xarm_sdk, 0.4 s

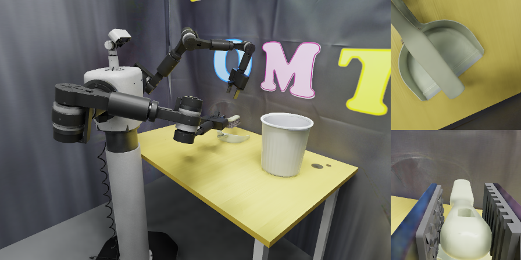R 514 230 204, 43 90 3, 90 -43 0, 22. L 572 373 313, -31 8 -95, -46 86 22, 79. Camera 504 -1153 627, -10 93 -34, 99 10 0
right.set_servo_cartesian([513.5, 230.0, 204.2, 5.2, -88.2, -120.6])
right.set_gripper_position(234)
left.set_servo_cartesian([572.3, 372.7, 312.6, 166.7, -13.5, -148.9])
left.set_gripper_position(840)

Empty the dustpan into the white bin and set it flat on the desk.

right.set_servo_cartesian([512.9, 234.0, 193.1, 14.7, -88.3, -130.4])
right.set_gripper_position(0)
left.set_servo_cartesian([572.3, 372.6, 312.7, 166.7, -13.5, -148.9])
left.set_gripper_position(850)
